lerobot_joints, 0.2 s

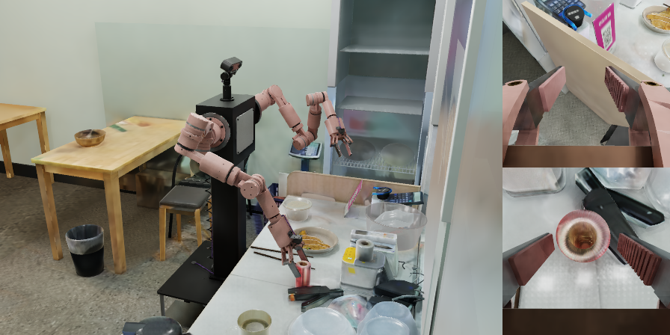R joints -6 5 -16 -78 98 37 12, 544 -667 63, 51 -4 -86, -9 -100 -1, 73. L joints -127 -91 108 -128 -28 108 -10, 535 173 205, 46 -56 -70, -77 -64 1, 49. Torso joints 50. Base. Camera 846 -1982 912, -32 88 -34, 94 34 0
{"right_j1.pos": -6.0, "right_j2.pos": 5.4, "right_j3.pos": -16.5, "right_j4.pos": -77.9, "right_j5.pos": 98.0, "right_j6.pos": 36.8, "right_j7.pos": 11.9, "right_grip.pos": 90, "left_j1.pos": -127.2, "left_j2.pos": -91.2, "left_j3.pos": 108.3, "left_j4.pos": -128.0, "left_j5.pos": -28.4, "left_j6.pos": 108.1, "left_j7.pos": -9.7, "left_grip.pos": 60, "t1.pos": 50.2, "forward.pos": 0.0, "left.pos": 0.0, "turn_left.pos": 0.0}

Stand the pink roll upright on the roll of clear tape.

{"right_j1.pos": -6.0, "right_j2.pos": 5.4, "right_j3.pos": -16.5, "right_j4.pos": -77.9, "right_j5.pos": 98.0, "right_j6.pos": 36.8, "right_j7.pos": 11.9, "right_grip.pos": 81, "left_j1.pos": -127.2, "left_j2.pos": -91.2, "left_j3.pos": 108.3, "left_j4.pos": -128.0, "left_j5.pos": -28.4, "left_j6.pos": 108.1, "left_j7.pos": -9.7, "left_grip.pos": 61, "t1.pos": 50.2, "forward.pos": 0.0, "left.pos": 0.0, "turn_left.pos": 0.0}
